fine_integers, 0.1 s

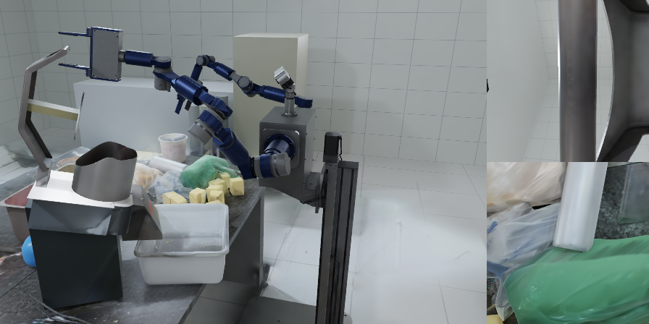R 743 -487 443, 42 -7 -90, -17 -99 0, 86. L 671 522 861, 96 26 12, 11 8 -99, 86. Base. Head 13 37. Camera -232 1670 985, 26 -90 -34, -96 -28 0
74315,-48709,44267,30201,-2610,6836,8600,67085,52192,86098,-11943,9555,-10174,8575,0,0,0,2244,6452

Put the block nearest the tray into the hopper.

74302,-48720,44242,30203,-2620,6831,8600,67047,49892,85734,-12187,9652,-10360,8599,1,-1,-3,2236,6435
